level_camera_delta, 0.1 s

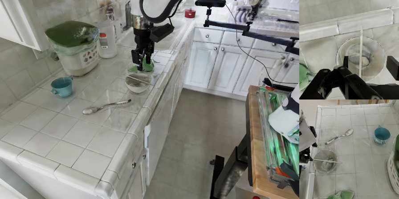R -25 385 669, 0 100 -1, -51 -1 -86, 66. Camera 537, 0 66 75, 100 0 0

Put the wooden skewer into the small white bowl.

R534487485502500499522
